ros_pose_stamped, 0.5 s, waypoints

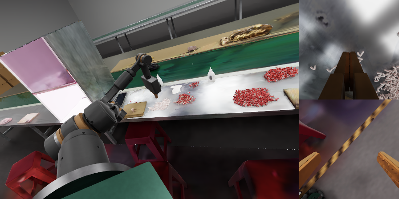R 488 -421 -325, 48 0 -88, -4 -100 -1, 72. L 456 782 12, 1 0 -100, 3 -100 0, 0. Base. Head 63 49. Camera 207 42 545, 21 80 -56, 82 -46 -34
right_pose: {position: {x: 0.4884, y: -0.4207, z: -0.3254}, orientation: {x: -0.969, y: 0.020, z: -0.246, w: 0.003}}
right_gripper: {position: 0.0720}
left_pose: {position: {x: 0.4564, y: 0.7822, z: 0.0122}, orientation: {x: 1.000, y: 0.015, z: 0.003, w: 0.000}}
left_gripper: {position: 0.0000}
base: {forward: 0.0000, left: 0.0000, turn_left: 0.000}
head: {pan: 1.095, tilt: 0.858}

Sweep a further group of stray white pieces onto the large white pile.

right_pose: {position: {x: 0.4878, y: -0.4211, z: -0.3257}, orientation: {x: -0.969, y: 0.020, z: -0.246, w: 0.002}}
left_pose: {position: {x: 0.4572, y: 0.7440, z: 0.0120}, orientation: {x: 1.000, y: 0.016, z: 0.001, w: -0.001}}
head: {pan: 1.093, tilt: 0.856}
